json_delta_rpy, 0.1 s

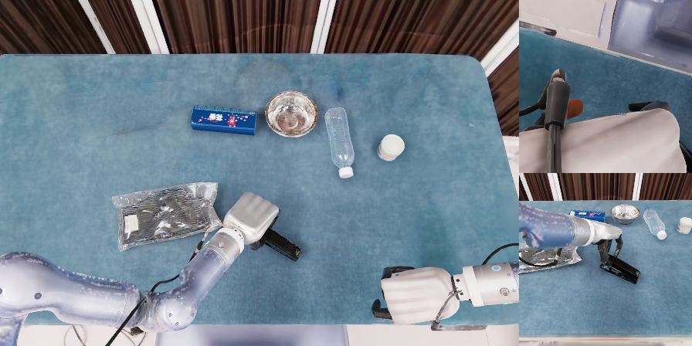R 248 -271 126, 1 -2 -100, -26 97 -3, 54, tips 1 88 127, -9 133 150, -15 76 83, -32 81 78, -49 78 72. L 382 -33 45, -24 -37 -90, 87 -50 -3, 27, tips 5 93 118, 25 119 142, 24 81 83, 41 86 74, 58 82 68. Camera 222 -20 843, 35 0 -94, 0 -100 0

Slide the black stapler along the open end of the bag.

{"right": {"grip": 0.62}, "left": {"position": {"x": 12.5, "y": 5.0, "z": 0.3}, "rotation": {"roll": 0.0, "pitch": -0.3, "yaw": 3.6}, "grip": 0.00}}
